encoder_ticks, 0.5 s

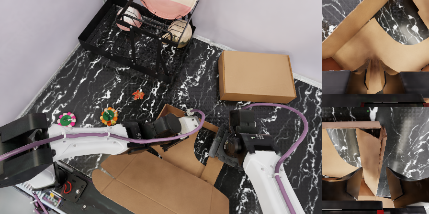R joints 24 107 75 -50 3 23, 311 -158 45, 16 2 -99, 3 -100 -1, 58. L joints -45 105 55 2 -2 -3, 312 11 20, 51 -44 -74, -66 -75 0, 22. Camera 146 -20 750, 31 17 -94, 45 -89 -1
2324,3269,2906,1483,2079,2305,58,1541,3241,2674,2066,2025,2019,22

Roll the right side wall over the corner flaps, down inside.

2325,3287,2906,1488,2087,2310,58,1541,3241,2674,2066,2025,2019,22
